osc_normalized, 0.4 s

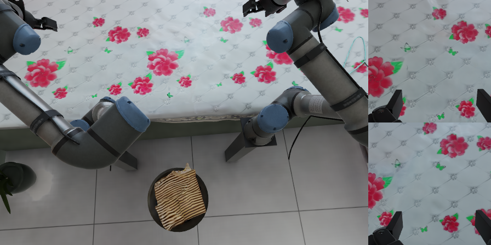R 377 -350 406, 41 16 -90, 5 -99 -15, 87. L 374 484 407, 47 0 -88, 1 -100 1, 88. Camera -288 -22 1106, 32 -1 -95, -8 -100 -1

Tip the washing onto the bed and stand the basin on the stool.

[-0.378, 0.840, -0.124, 0.177, 0.266, 0.055, -1.00, 0.000, 0.000, 0.000, 0.000, 0.000, 0.000, -1.00]
